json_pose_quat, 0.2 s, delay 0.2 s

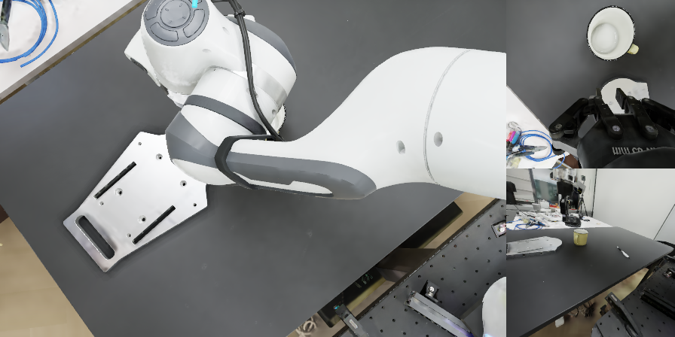R 626 216 147, -1 3 -100, -88 47 2, 33. Camera 397 291 989, 11 -10 -99, -63 -78 0
{"arm": {"position": [0.626, 0.216, 0.147], "rotation": [0.004, -0.513, 0.858, 0.012], "gripper": 0.033}}

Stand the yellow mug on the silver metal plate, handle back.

{"arm": {"position": [0.632, 0.181, 0.149], "rotation": [-0.005, -0.489, 0.872, 0.020], "gripper": 0.038}}
